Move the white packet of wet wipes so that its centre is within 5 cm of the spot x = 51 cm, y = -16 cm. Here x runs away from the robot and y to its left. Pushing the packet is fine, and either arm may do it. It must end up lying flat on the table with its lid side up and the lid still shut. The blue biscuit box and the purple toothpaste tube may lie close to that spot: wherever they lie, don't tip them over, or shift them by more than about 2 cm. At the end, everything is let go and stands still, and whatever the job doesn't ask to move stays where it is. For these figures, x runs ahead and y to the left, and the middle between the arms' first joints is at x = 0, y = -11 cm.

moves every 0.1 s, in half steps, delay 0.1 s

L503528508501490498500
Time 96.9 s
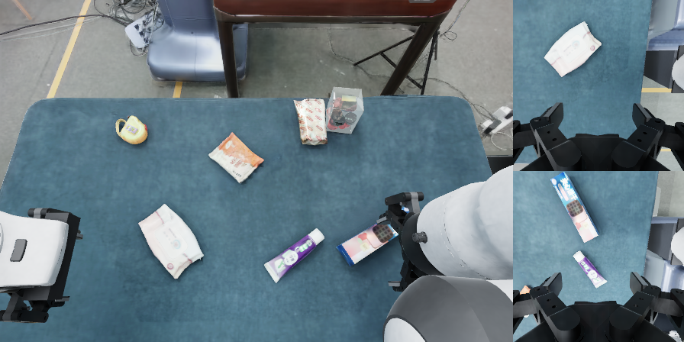C567 R553618270498600504505504400085e560537149 L427621262497600500502500400085e435536144

L506558517500480494500
L504556517500486494500
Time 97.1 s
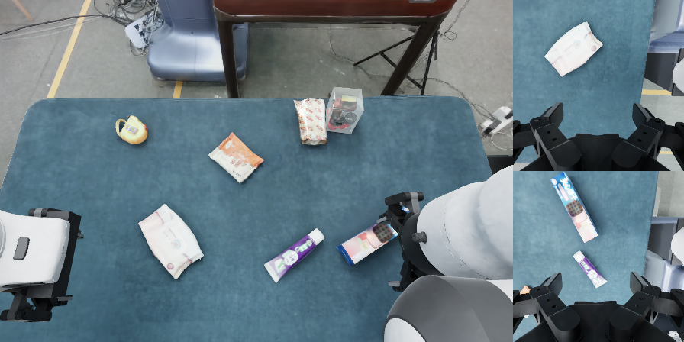C567 R553618270498600504505504400085e560537149 L428625263499600500510500400085e435535147

L503554516501486498500
L505550515502480501500
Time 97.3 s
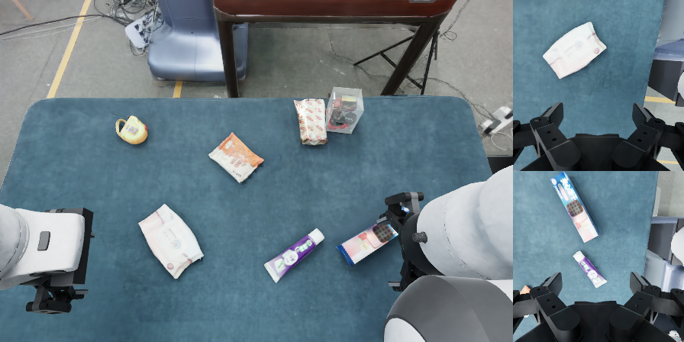C567 R553618270498600504505504400085e560537149 L428630265500600500514500401085e435533150

L507574515500478500500
L504554512500486500500
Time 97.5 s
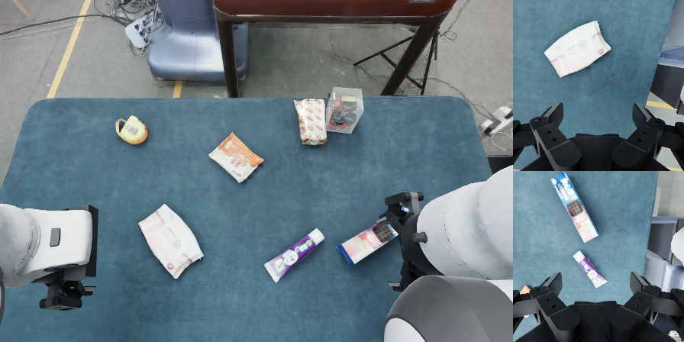C567 R553618270498600504505504400085e560537149 L429638266500600500522500403085e435532154

L502544511500486500500
L503548510500480500500
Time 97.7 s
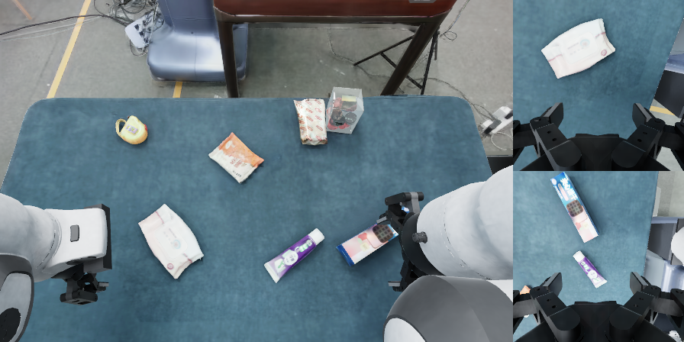C567 R553618270498600504505504400085e560537149 L429641267500600500527500404085e436531158

L504576512500478500500
L502556511500486500500
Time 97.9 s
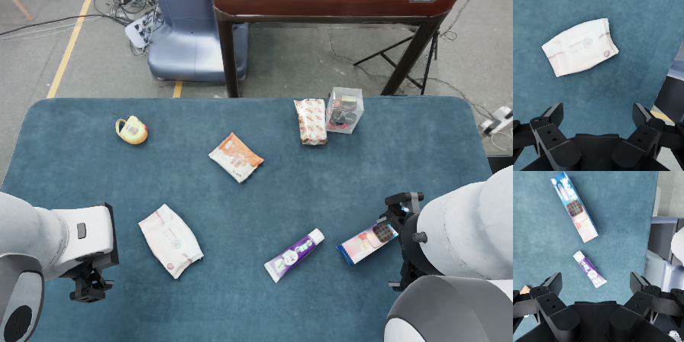C567 R553618270498600504505504400085e560537149 L429649268500600499535499406085e436530163

L503546510500486500500
L503550508500480500500
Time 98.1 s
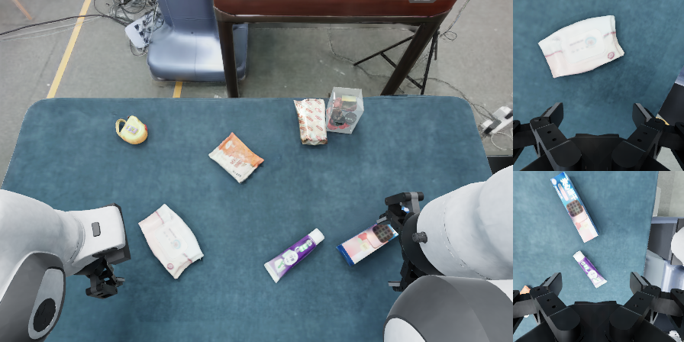C567 R553618270498600504505504400085e560537149 L430653269500600499539500408085e436529169

L503578510500478500500
L503556508500486500500
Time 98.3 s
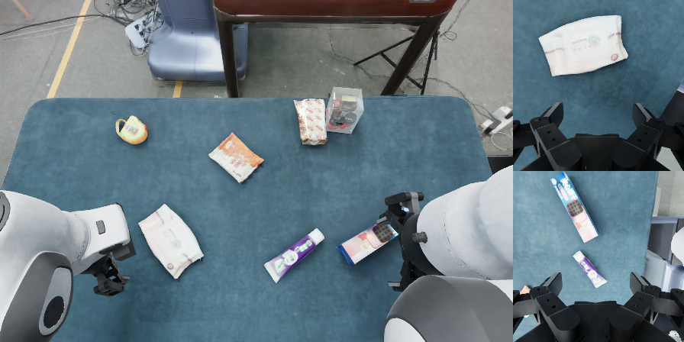C567 R553618270498600504505504400085e560537149 L430661269500600499547499412085e435528175

L502546507502486501500
L500546504502482501500
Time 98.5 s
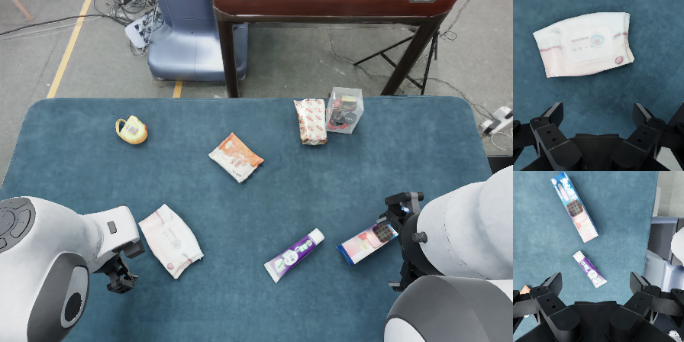C567 R553618270498600504505504400085e560537149 L430664270500600499551500414085e435528181

L501566503500482500500
L500558506500486500500
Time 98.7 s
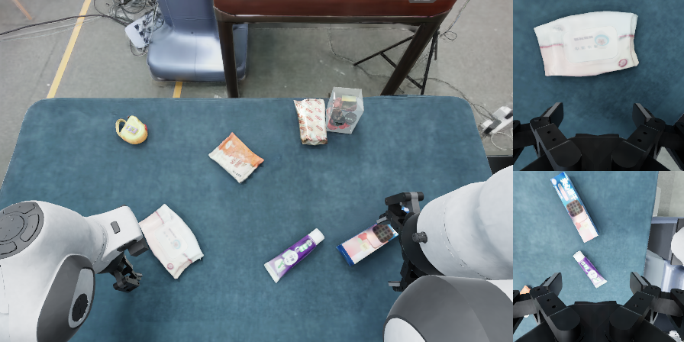C567 R553618270498600504505504400085e560537149 L431672270500600499557499418085e434529186

L499536508502488501500
L500526504500490500500
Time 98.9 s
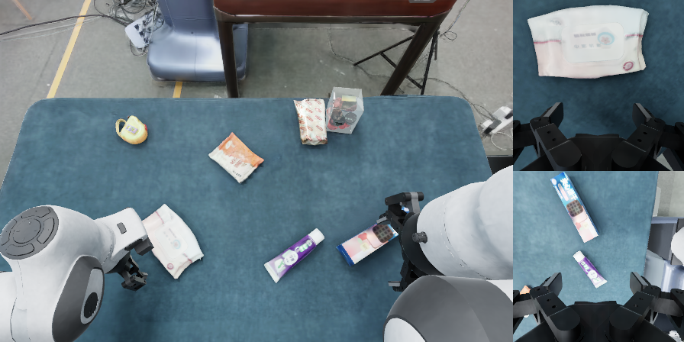C567 R553618270498600504505504400085e560537149 L430675270500600500560500420085e434529191

L500528500500492500500
L499524502
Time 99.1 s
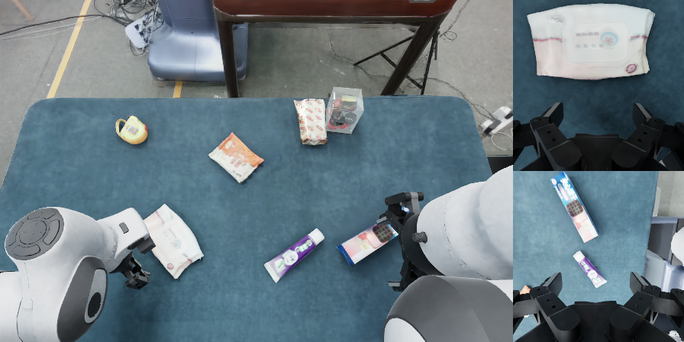C567 R553618270498600504505504400085e560537149 L431678270500600499563499422085e433530195

L499518504499496502500
L499516502499494502500
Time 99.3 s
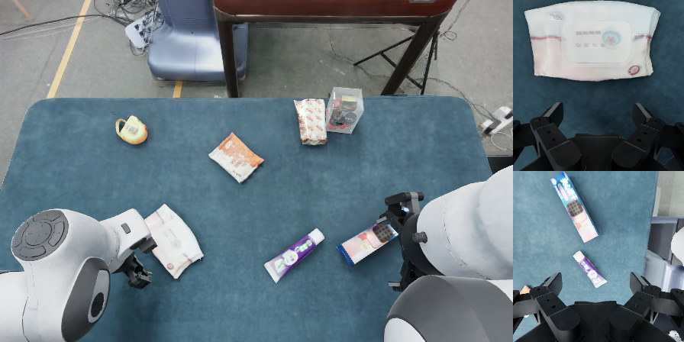C567 R553618270498600504505504400085e560537149 L431680270500600499564500423085e432530197

L500516504
L501518503500496500500
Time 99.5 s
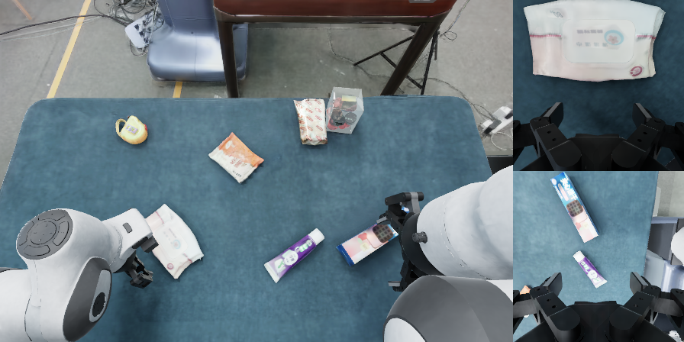C567 R553618270498600504505504400085e560537149 L431681271499600499565500424085e432531199

L500514500500494500500
L499508502
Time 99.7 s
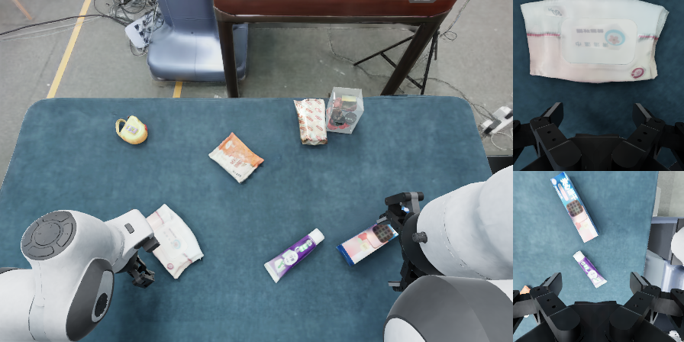C567 R553618270498600504505504400085e560537149 L431683271500600499567500426085e432531201

hold
hold
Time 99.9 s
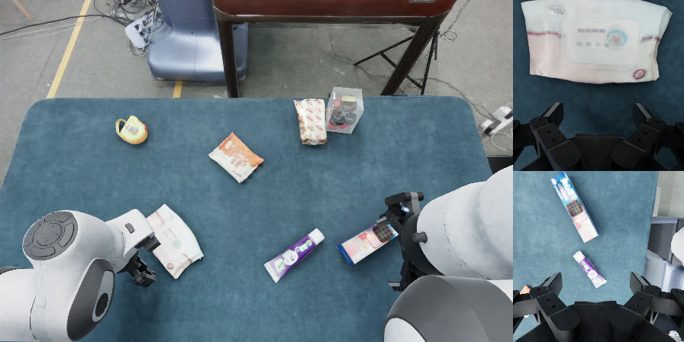C567 R553618270498600504505504400085e560537149 L431683271500600499567500426085e432531201

hold
L497516501
L499532504500502500500
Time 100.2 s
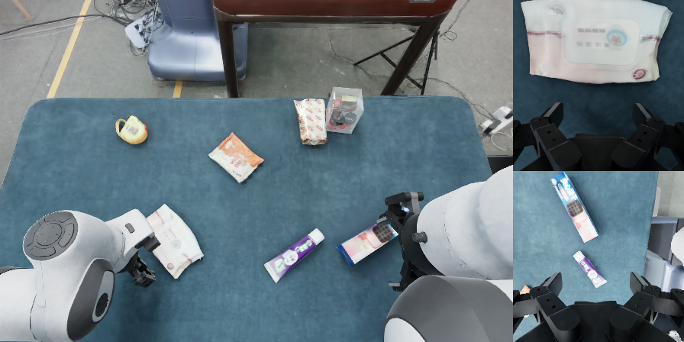C567 R553618270498600504505504400085e560537149 L431684271499600499567500426085e431532203

L502544507
L505544510
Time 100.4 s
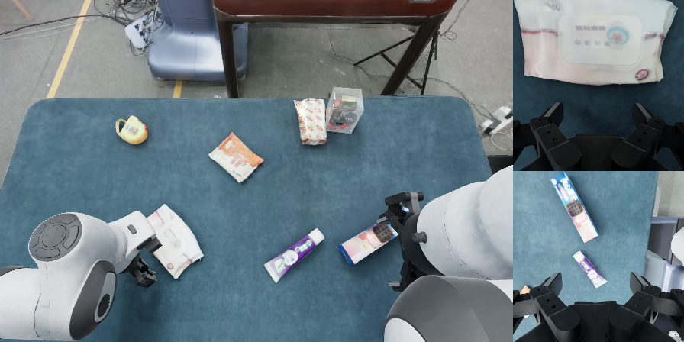C567 R553618270498600504505504400085e560537149 L431688271500600499566500425085e430533207

L510528514
L515518516
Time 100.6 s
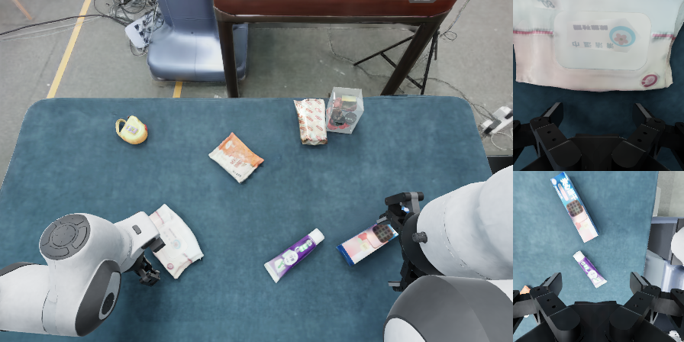C567 R553618270498600504505504400085e560537149 L431692272500600499566500425085e429535212

L516506519500504500500
L514504518500506500500
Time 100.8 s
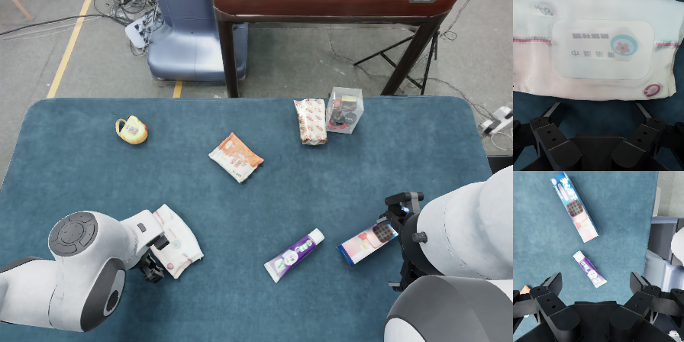C567 R553618270498600504505504400085e560537149 L433693274500600500566500424085e430536214

L510502519500512500500
L511500521500518500500
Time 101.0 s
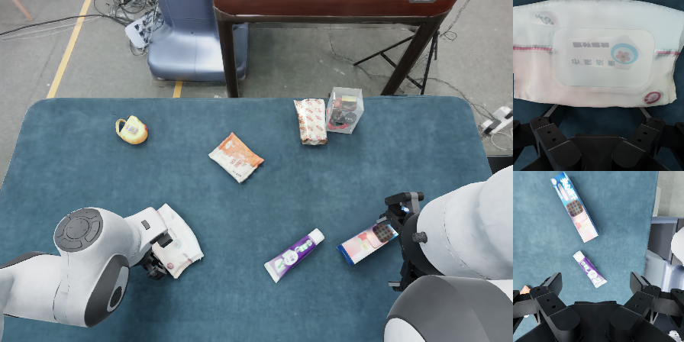C567 R553618270498600504505504400085e560537149 L434693275500600500564500423085e430537215

L515500527498524499500
L516500532498528499500
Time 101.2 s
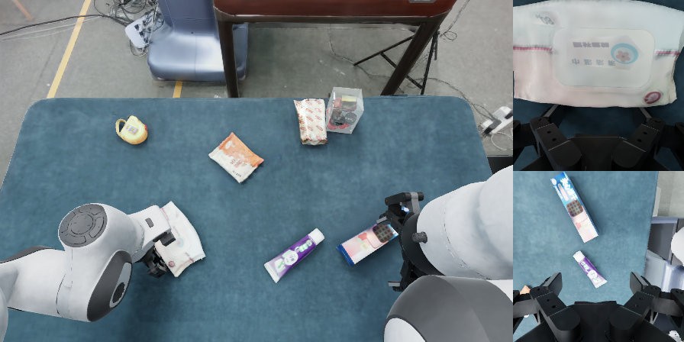C567 R553618270498600504505504400085e560537149 L436693278500600500555500417085e430537216

L523502536498532499500
L527502536500534500500
